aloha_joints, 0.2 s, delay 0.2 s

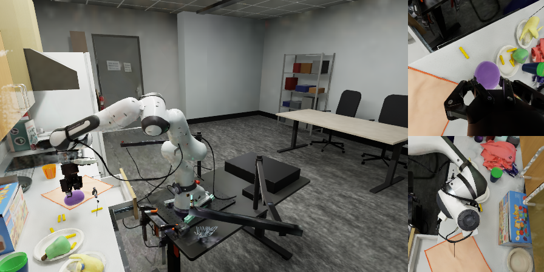R joints 38 35 -74 -114 58 103 -20, 537 -168 102, 10 39 -91, 63 69 36, 60. Camera 701 971 716, -63 -72 -30, -75 66 0
[0.670, 0.605, -1.292, -1.998, 1.006, 1.790, -0.346, 0.68]

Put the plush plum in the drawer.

[0.383, 0.651, -1.183, -1.842, 0.922, 1.568, -0.511, 0.22]
